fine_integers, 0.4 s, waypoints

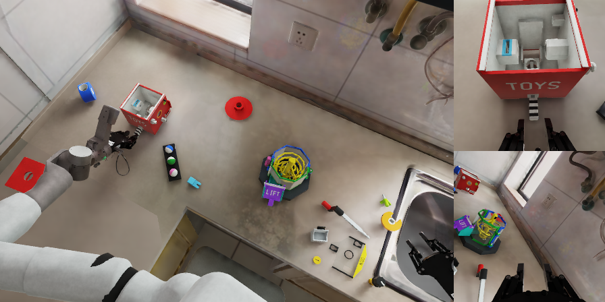R 411 -336 247, 54 84 -5, 71 -43 56, 27. L 373 563 46, 74 4 -67, 4 -100 -1, 27. Camera 99 26 1024, 36 19 -91, 47 -88 0
41110,-33593,24717,-14691,-14994,-19561,2710,37258,56312,4623,-28523,-548,-12577,2727

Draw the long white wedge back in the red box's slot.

41118,-33583,24726,-14674,-14998,-19586,2706,40762,56436,1788,-28614,-404,-12486,2788
